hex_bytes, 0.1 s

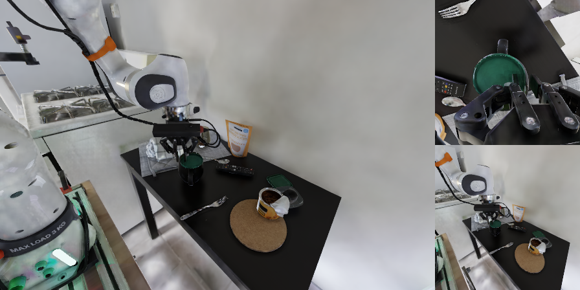R -125 382 512, 1 100 0, -100 1 -9, 22. Camera 510, 2 53 85, 100 -3 0

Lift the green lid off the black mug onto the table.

7FC7FF815800800800C43
